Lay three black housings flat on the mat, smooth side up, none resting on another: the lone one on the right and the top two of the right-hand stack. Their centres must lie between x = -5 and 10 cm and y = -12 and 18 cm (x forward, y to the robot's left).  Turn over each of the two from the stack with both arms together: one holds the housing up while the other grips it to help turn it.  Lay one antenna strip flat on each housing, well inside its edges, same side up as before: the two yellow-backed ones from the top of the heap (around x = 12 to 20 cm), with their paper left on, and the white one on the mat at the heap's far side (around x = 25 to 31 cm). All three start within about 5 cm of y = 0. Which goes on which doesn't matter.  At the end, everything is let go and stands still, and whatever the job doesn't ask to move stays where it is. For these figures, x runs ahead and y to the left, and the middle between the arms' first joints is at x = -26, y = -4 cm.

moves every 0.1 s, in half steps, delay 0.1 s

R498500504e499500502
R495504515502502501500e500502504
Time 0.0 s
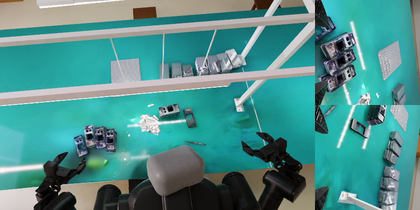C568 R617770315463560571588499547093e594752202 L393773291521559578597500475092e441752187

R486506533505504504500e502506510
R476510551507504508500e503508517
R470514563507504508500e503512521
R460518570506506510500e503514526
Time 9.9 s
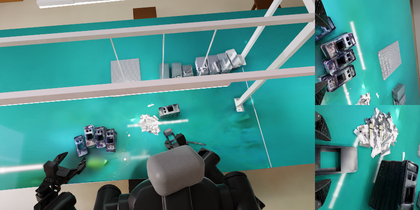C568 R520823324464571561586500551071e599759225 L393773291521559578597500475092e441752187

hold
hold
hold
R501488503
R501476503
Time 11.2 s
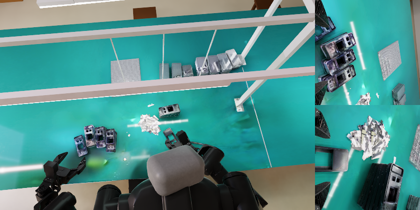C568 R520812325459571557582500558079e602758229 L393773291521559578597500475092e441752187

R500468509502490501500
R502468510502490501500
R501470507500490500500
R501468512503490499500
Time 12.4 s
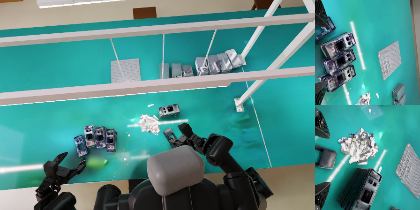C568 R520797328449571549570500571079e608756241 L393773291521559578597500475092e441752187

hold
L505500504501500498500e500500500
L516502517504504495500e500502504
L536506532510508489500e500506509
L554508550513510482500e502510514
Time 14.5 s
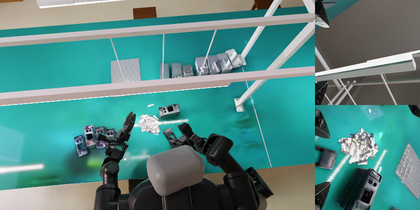C568 R519797328449571549570500572079e608756241 L472763349539469587519410460092e447763209

L584552529471508458500e509508524
L581558521471508464500e508506521
L576558512472508471500e507504519
L567554508474508476500e506504516
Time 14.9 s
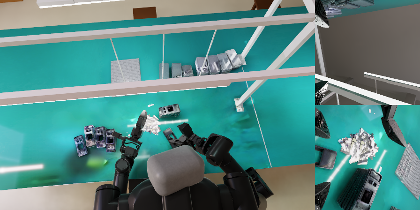C568 R519797328449571549570500572079e608756241 L487774354535478591491402480092e449765213

L558546503478508481500e505504513
L542534500484506488500e502502510
L525520499492504494500e502502505
L511508501e500500504
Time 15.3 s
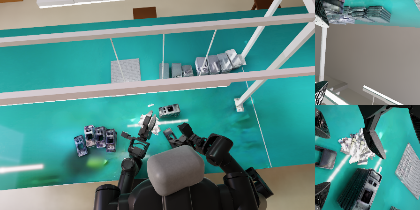C568 R519797328449571549570500572079e608756241 L496781354537485592481402492092e450765215

hold
hold
hold
hold
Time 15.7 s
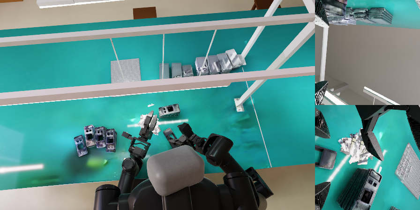C568 R519797328449571549570500572079e608756241 L496781354537485592481402492092e450765216

R498500504e499500502
R493502514500500504500e497502505
R485504531500498509500e494502513
R481506549500498513500e492504523
R477504562501498516500e490504531
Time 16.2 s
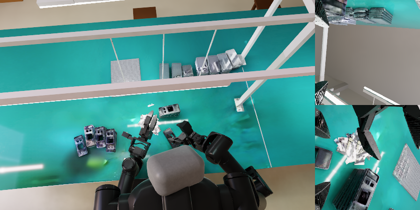C568 R517798333444568548568505573079e607756244 L496781354537485592481402492092e450765216

R478504574502496519500e487504536
R477500582503492521500e485504541
R482498589506490520500e483502550
R485494592508488520500e481500553
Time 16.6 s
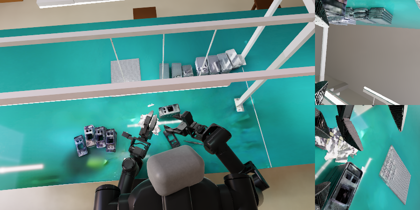C568 R511797349432557546562513577079e605756252 L496781354537485592481402492092e450765216

R489492588508484520500e480498557
R494490582509480518500e479494559
R502490574513478515500e481490559
R507492561515476511500e481488558
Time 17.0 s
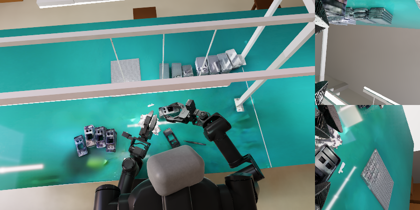C568 R510795365418543538548514587079e601755263 L496781354537485592481402492092e450765216

R512496545513472506500e480486557
R516498532512470503500e480482557
R521498521513470502500e481480555
R527506508512470499500e482480551
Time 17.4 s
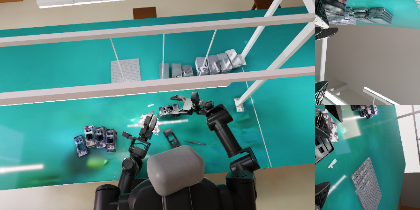C568 R512794370410537522527507596079e598752274 L496781354537485592481402492092e450765216

R529508499508470497500e481478549
R531510490507470494500e483478545
R528510487505472494500e484478539
R527510486503476495500e486480533
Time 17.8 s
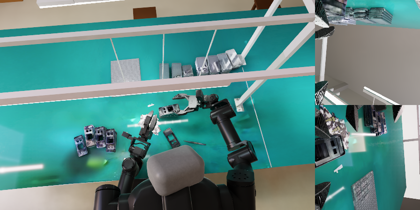C568 R519796367408540503504501600079e595748282 L496781354537485592481402492092e450765216

R522508486503482495500e490484526
R517508488503486495500e492490516
R509504491501492498500e495494511
Re497498505
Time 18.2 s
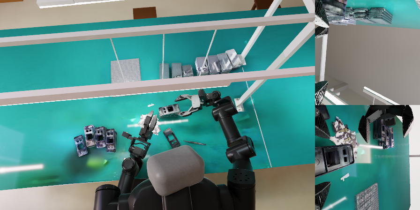C568 R523797365410542495494500600079e593745286 L496781354537485592481402492092e450765216

hold
hold
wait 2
R491508500
R483514499
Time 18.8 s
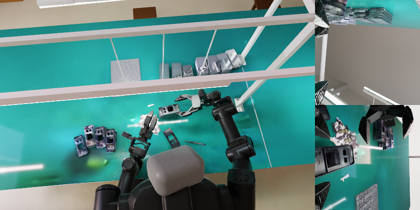C568 R522798365409542494494500600079e593745287 L496781354537485592481402492092e450765216

R479516499
R480514499
R482514500
R485510499
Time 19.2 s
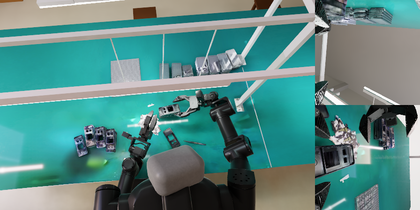C568 R519801364409542494494500600079e590745288 L496781354537485592481402492092e450765216

R489510499501500498493
R493512501501500498493
R494514499500500500495
R496508500500500500486
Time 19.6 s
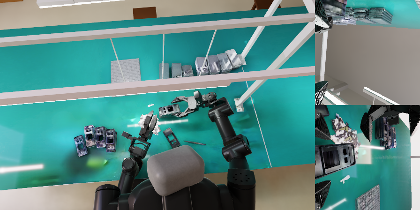C568 R518803364410542494494500600073e589745288 L496781354537485592481402492092e450765216

R496504500500500500487
R497500501500500500490
hold
hold
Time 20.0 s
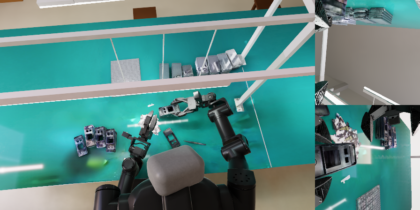C568 R517803364410542494494500600061e588745289 L496781354537485592481402492092e450765216

hold
hold
R498500499500500500484
R498500499500500500484
R500500500500500500487
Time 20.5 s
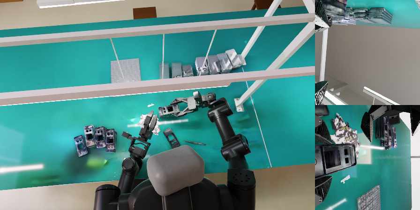C568 R517803364410543494494500600059e588745289 L496781354537485592481402492092e450765216

R500502500500500500487
R500502500500500500487
R501488498
R500476496
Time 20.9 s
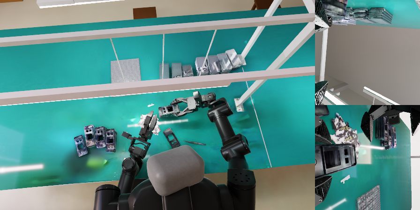C568 R517803364410543494494501600059e589746288 L496781354537485592481402492092e450765216

R502468496
R504470497
R503482499
R502494501
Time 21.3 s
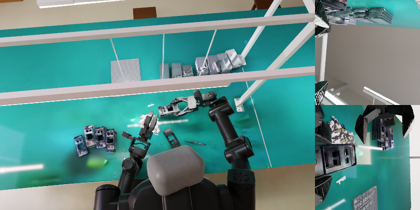C568 R517797363410543494494500600059e592746286 L496781354537485592481402492092e450765216

hold
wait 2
R499496502501502503490e500500500
R488486506500506509490e501506494
R475476510498514519490e501512485
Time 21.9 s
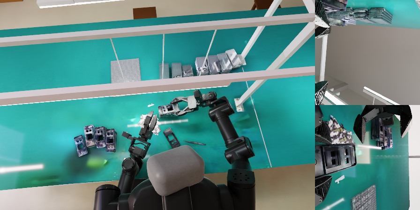C568 R516796364409540496496500600059e592747284 L496781354537485592481402492092e450765216

R463464513494522526490e501518474
R456456512492526531490e501524465
R457446515488530539490e502528459
R465442517482536542490e503530451
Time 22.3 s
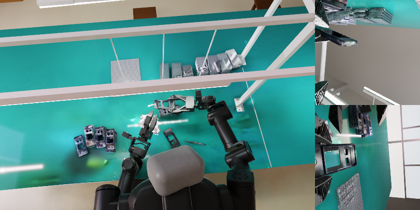C568 R508786369403519513515507599059e593751278 L496781354537485592481402492092e450765216

R475444515475538543490e505532443
R487450509470538544490e506530436
R497458507463540545490e506528432
R503472499455536543490e506526427
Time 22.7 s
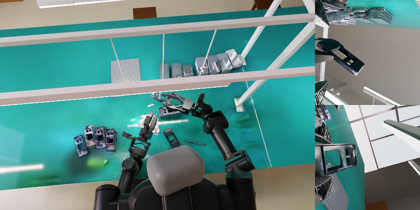C568 R506776373409494542537536586059e594757267 L496781354537485592481402492092e450765216

R508486488452532539490e504522427
R511496481449530538490e505518425
R507508468446524534490e505514425
R499514455448516531490e505510429
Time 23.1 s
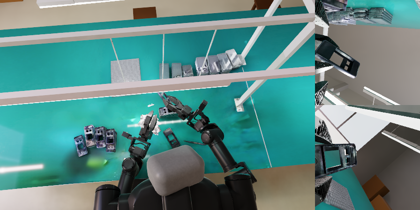C568 R509775371423492564538573556059e595760253 L496781354537485592481402492092e450765216

R496516447450512527490e506506432
R492516443451508523490e506502436
R485512438457504521490e502500444
R484506441465500519490e503498451
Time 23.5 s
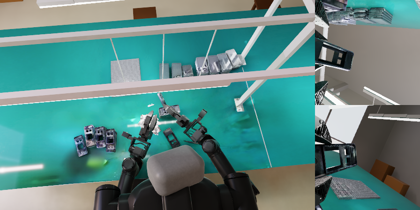C568 R507779360428503570526593524059e596761241 L496781354537485592481402492092e450765216

R485506448472498513490e501498461
R489502462480498510490e500498471
R493498477488500506490e501498483
R497498492e501500494
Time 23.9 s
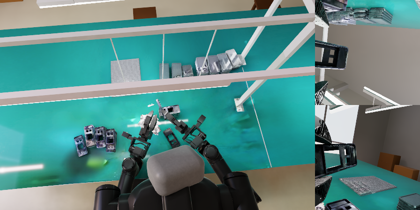C568 R505780352427509568520598509059e596761234 L496781354537485592481402492092e450765216

R497496496
hold
hold
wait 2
L507494508507498503482
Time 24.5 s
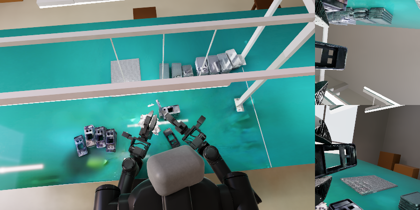C568 R505780352427509568519598508059e596761234 L496781354537485592481402492092e450765217

L513490515513498506482
L520490518515498505485e486504533
L518490518514498504493e477502535
L518496509508502506500
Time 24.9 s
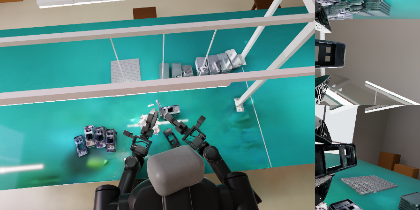C568 R505780352427508568519598508059e596761233 L498779357536477591485403482075e449766220

L517496506
L515498505
L517498506e484500519
L515498505e476498522
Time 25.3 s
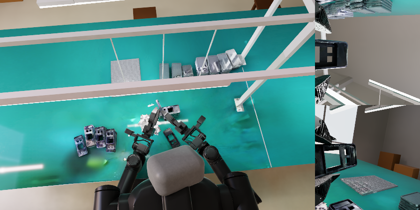C568 R505780352427508568519598508059e596761233 L501778359536477590486403480075e447766224

L513498500502502501471
L507500499502502501471
L502502501500500500476
L502500501500500500491
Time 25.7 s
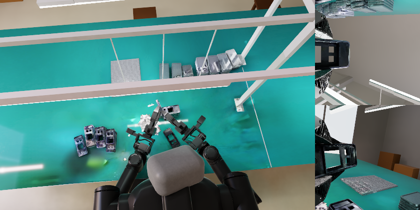C568 R505780352428509568519598508058e596761234 L502778359537476590486403480054e445766225

L500500500500500500492
L500500500500500500492
L500500500500500500492
R500500500493496514490 L500502500493498514490
R500500500488494530490 L500502500486496529490
R496498498485494535490 L496498498485494535490
R496498500485494535490 L496498498485494535490e465492494
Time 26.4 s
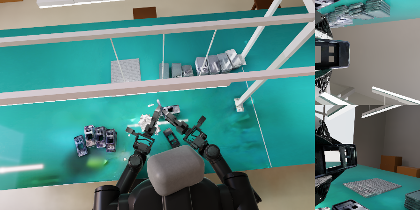C568 R505780352425501566503600501058e596761235 L503779359538489592503401488054e442765224

R496498500485494535490 L496498498488494534490e463492503
R497498501485494535490 L498496499488496534490
R497496501492498521517 L498496499492498521490
R496496503499500506517 L497494501499498506490
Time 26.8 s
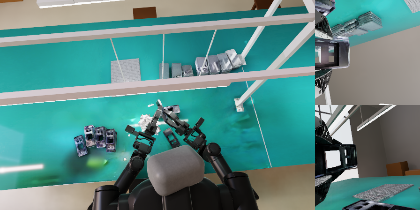C568 R505780351424491564482598492059e595762238 L502779359535505593524403497054e438764224

R499498502500500500514e506498505 L497496501
R499500502500500500506e508498506
hold
hold
